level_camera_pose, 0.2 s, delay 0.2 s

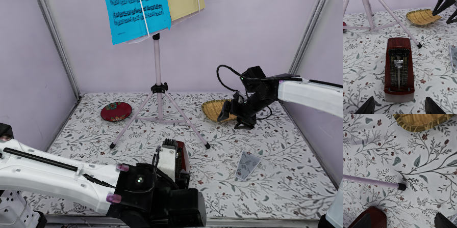R 209 514 553, -42 86 28, 88 46 -10, 72. L -7 466 310, 20 48 85, 97 -1 -23, 59. Camera 653, -1 65 76, 100 1 0
R552628388458586528588546490072 L498617327520548585597499477059

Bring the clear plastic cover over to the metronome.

R563639375483598513589521459080 L498616327520548585597499477060
